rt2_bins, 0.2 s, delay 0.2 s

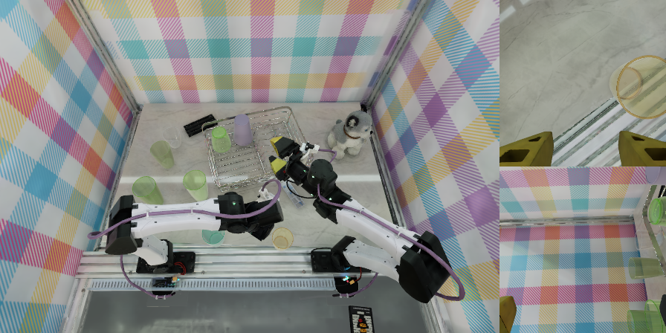R 287 -67 288, 74 67 -2, -2 -1 -100, 91. L 94 -24 165, 26 -27 -93, -60 -79 6, 40. Camera -161 -1 960, 50 1 -86, 0 -100 -1

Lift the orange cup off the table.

0 128 128 128 128 128 128 3 128 126 121 132 129 126 144
